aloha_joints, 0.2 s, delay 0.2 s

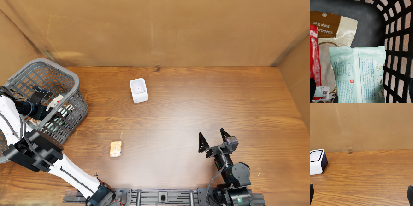R joints 9 1 1 -4 -5 8, 240 -201 188, 97 23 -4, 22 -96 -17, 101. L joints 48 130 133 -91 25 70, 349 528 176, 32 -25 -91, -40 -91 11, 96. Camera 31 38 858, 47 1 -88, 0 -100 -1
[0.832, 2.263, 2.315, -1.584, 0.428, 1.213, 0.95, 0.151, 0.016, 0.017, -0.063, -0.082, 0.141, 1.00]

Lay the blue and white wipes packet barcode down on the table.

[0.832, 2.222, 2.153, -1.469, 0.435, 1.210, 0.96, 0.151, 0.016, 0.016, -0.063, -0.082, 0.141, 1.00]
